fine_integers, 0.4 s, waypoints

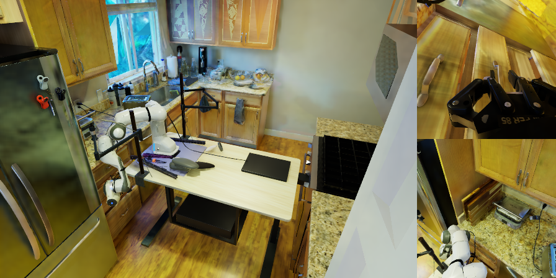R 262 242 -251, 51 -83 -22, -41 -1 -91, 29. Camera -1023 1468 1090, 32 -80 -50, -93 -38 0
26233,24211,-25088,-10516,21219,-18819,2921

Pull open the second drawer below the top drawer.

28888,24294,-26414,-10609,21314,-18770,3000
